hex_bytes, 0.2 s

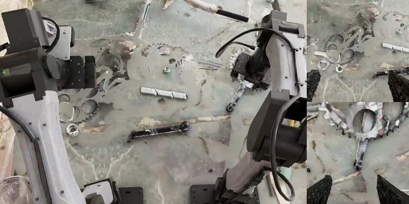R 266 750 348, -6 100 0, 91 5 -42, 63. L -201 554 283, -1 89 46, 100 0 3, 94. Camera 865, -2 94 35, 100 2 0

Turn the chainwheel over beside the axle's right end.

85381F8F67D575289361E800800800800800800000
